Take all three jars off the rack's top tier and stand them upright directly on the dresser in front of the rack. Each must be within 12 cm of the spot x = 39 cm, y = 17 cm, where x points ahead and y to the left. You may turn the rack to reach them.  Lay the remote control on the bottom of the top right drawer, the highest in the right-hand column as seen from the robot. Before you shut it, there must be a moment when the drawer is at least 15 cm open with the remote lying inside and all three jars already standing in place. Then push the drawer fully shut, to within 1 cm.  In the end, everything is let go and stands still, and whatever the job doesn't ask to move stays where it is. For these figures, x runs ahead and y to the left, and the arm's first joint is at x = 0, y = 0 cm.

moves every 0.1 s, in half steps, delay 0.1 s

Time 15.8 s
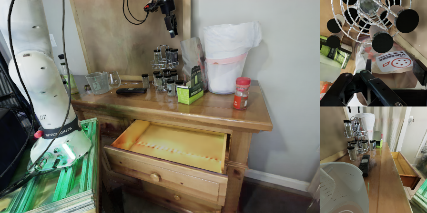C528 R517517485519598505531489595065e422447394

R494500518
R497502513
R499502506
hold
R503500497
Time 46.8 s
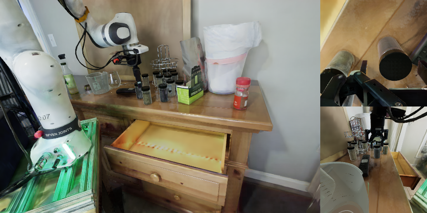C528 R462574456506600502480500598077e401441379

R497500488
R498496490
R499492494
R499492496
R500494498
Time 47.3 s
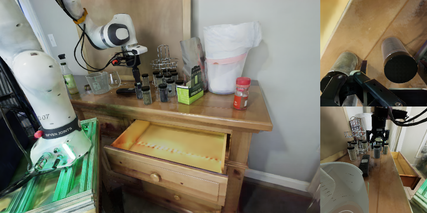C528 R462575455508600501481500598078e400441378

hold
hold
hold
hold
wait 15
R501500504
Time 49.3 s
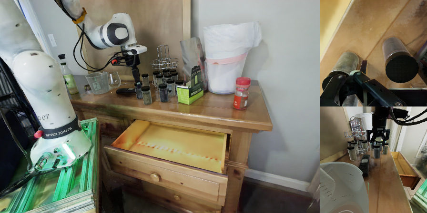C528 R462574455508600501481501598078e399441378

hold
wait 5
R500478500
R500456500
R497422505
R492396508
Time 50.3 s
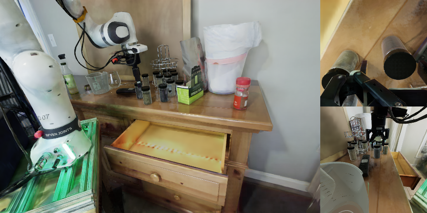C528 R463571455508600500481502598078e398441377

R477402524504508501500
R462418540505520503500
R441460570504536507500
R425494597502550510500
R420516610501554512500
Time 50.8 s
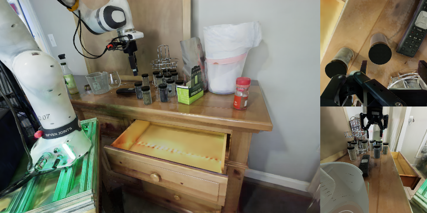C528 R458558462507600500491500600078e394441374

R423530616501556512500
R443530596501546512500
R461526577500538510500
R479516548500526508500
R490508527499516506500
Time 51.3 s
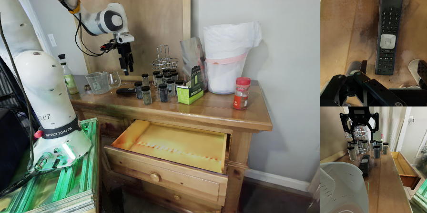C528 R446562480502600500519500598078e400441383

R495502514501510504500
R496500507501508504500
R495498503500506502500
R495498503500506502500
R497500503
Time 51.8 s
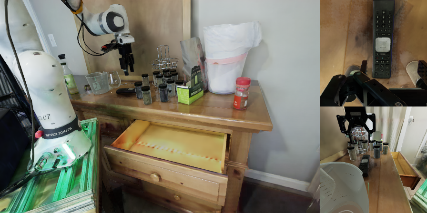C528 R446563481500600499522501598078e401442385

R496500501
hold
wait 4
R498520499
R495538497
R490572494500496500500
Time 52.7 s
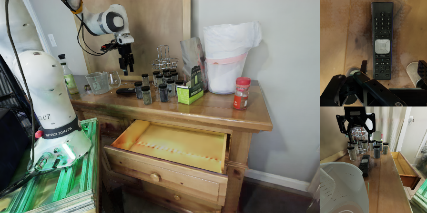C528 R445563482499600499523501597078e402442386

R490598494
R495614495
R499616496503496495500
R504598499503496495500
R506580501503496495500
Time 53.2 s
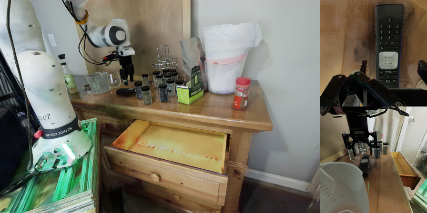C528 R442579481497600499523502597078e408444393

R509558502503498495500
R510546500503498495500
R512528499502498493500
R514516499502498493500
R512508499504496493460
